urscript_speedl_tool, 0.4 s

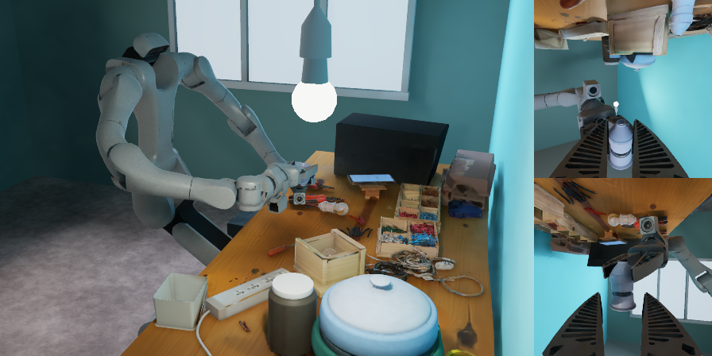R 115 573 1675, 48 6 88, -88 2 48, 71. L 114 622 1671, 2 -27 -96, 100 0 2, 40. Camera 828, 0 34 94, 100 0 0

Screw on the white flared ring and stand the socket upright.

speedl(in_tool([0.000, 0.000, -0.001, 0.00, -0.01, 0.02]), a=5) # right
rq_move(178) # right
speedl(in_tool([0.000, 0.000, 0.000, 0.00, 0.00, 0.00]), a=5) # left
rq_move(200) # left
